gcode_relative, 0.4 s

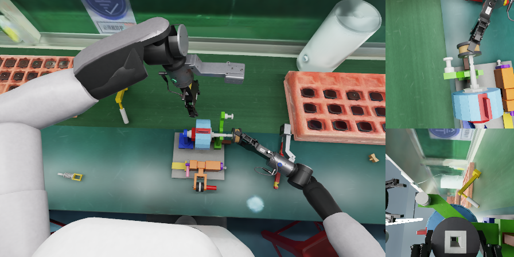R 369 -189 119, 51 86 2, 4 0 -100, 58. L 433 -32 259, 0 -24 -97, -100 9 -2, 69. Camera 142 -32 841, 33 1 -94, 4 -100 0

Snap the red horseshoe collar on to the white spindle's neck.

T1 G91 G1 X0.1 Y5.2 Z0.3 A0.0 B0.0 C0.0 S41.7
T2 G91 G1 X0.0 Y0.0 Z0.0 A0.0 B0.0 C0.0 S70.4
